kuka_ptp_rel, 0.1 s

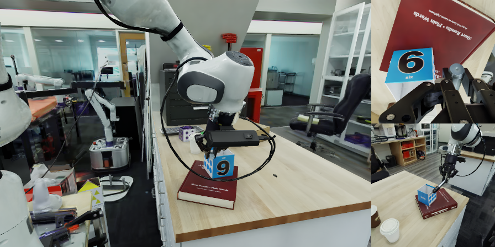R joints -14 9 17 -130 36 138 -102, 540 106 170, 5 43 -90, -98 20 4, 21. Camera 233 -439 464, 35 89 -28, 93 -37 -1

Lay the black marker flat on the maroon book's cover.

PTP_REL {A1 -0.54, A2 1.78, A3 0.38, A4 -0.19, A5 2.27, A6 1.19, A7 -3.16}
GRIP(0.0)
